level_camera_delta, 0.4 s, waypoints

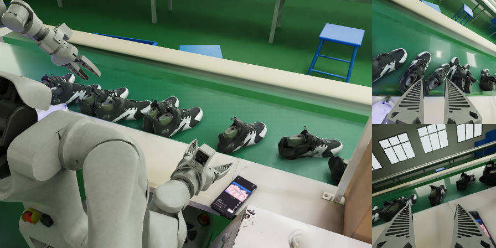R 80 704 700, 39 37 85, 82 28 -50, 119. L -378 667 1106, 49 83 27, 86 -42 -29, 60. Camera 833, 0 64 77, 100 0 0

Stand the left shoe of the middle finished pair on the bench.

L491467534506522533499
